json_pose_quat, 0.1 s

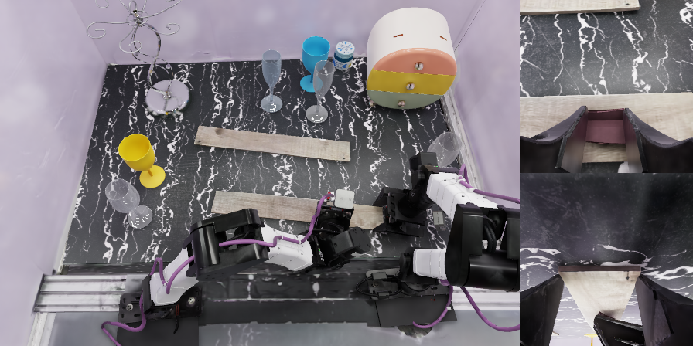R 173 -273 12, 3 17 -99, -98 21 0, 69. L 204 -143 34, 93 -22 -29, -24 -97 -2, 36. Camera -174 47 962, 47 -1 -88, -8 -100 -3
{"right": {"position": [0.173, -0.273, 0.012], "rotation": [0.065, -0.628, 0.774, 0.054], "gripper": 0.069}, "left": {"position": [0.204, -0.143, 0.034], "rotation": [0.062, 0.796, -0.104, 0.593], "gripper": 0.036}}

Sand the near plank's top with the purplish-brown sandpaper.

{"right": {"position": [0.170, -0.276, 0.001], "rotation": [0.052, -0.622, 0.780, 0.048], "gripper": 0.050}, "left": {"position": [0.183, -0.205, 0.028], "rotation": [0.169, 0.795, -0.169, 0.558], "gripper": 0.000}}
